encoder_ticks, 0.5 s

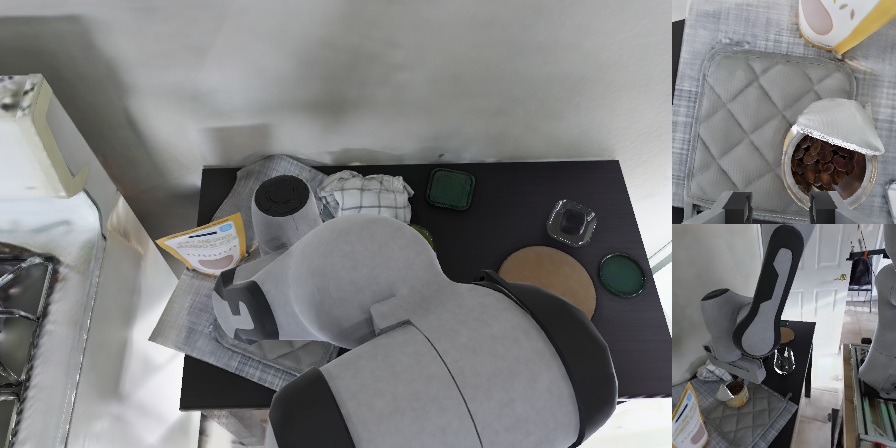R joints 18 19 5 -137 -3 155 -8, 460 200 132, -1 0 -100, 98 -20 -1, 31. Camera 112 129 1026, 45 0 -89, 1 -100 0
2253,2266,2106,494,2018,3815,1956,31

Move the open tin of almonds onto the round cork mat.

2256,2285,2105,508,2002,3821,1953,32
